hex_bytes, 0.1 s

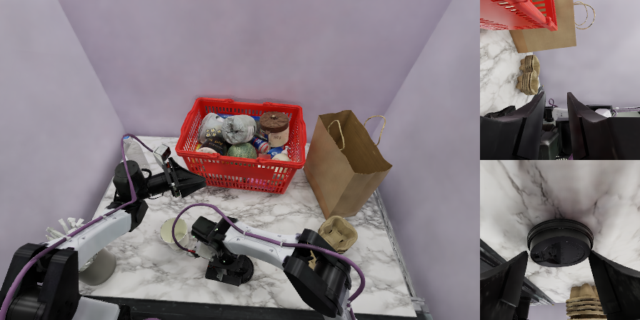R 1 808 227, 1 100 -1, 21 1 98, 86. L -113 570 401, 90 2 43, 8 -99 -14, 30. Camera 833, 0 76 65, 100 -1 0

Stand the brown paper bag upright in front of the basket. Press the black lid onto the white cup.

7CE7FB7827EF7C87FF00080080080080080080030F
